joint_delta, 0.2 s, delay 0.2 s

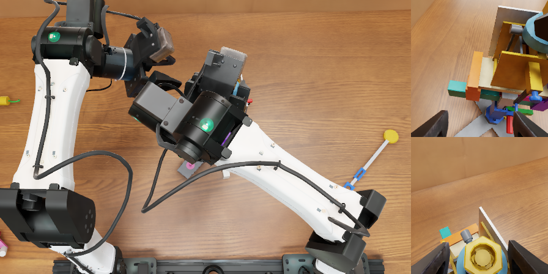R joints 56 109 121 -87 57 71, 331 -13 344, 79 -33 -51, -37 -93 3, 50. L joints -3 103 106 -73 54 61, 375 93 307, 15 -82 -56, -97 -23 8, 54. Camera 21 36 913, 34 -1 -94, -2 -100 0

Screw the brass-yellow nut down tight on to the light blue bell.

R501476479525498479501 L512549544489513508499
